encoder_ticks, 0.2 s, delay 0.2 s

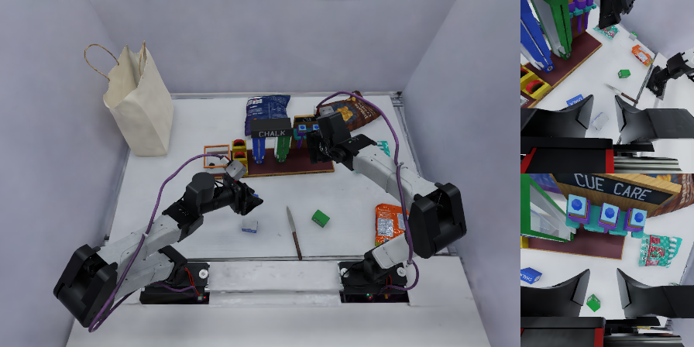R joints 26 86 65 -29 14 8, 356 -164 159, 66 6 -75, 20 -98 9, 54. L joints -37 56 21 16 23 -13, 204 56 160, 45 -85 -29, -78 -53 34, 42. Camera -171 40 954, 49 0 -87, -1 -100 0
2348,3026,2791,1716,2212,2136,54,1623,2680,2289,2234,2315,1901,42

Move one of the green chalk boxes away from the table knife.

2371,2990,2738,1598,2147,2075,54,1612,2668,2316,2229,2311,1911,43
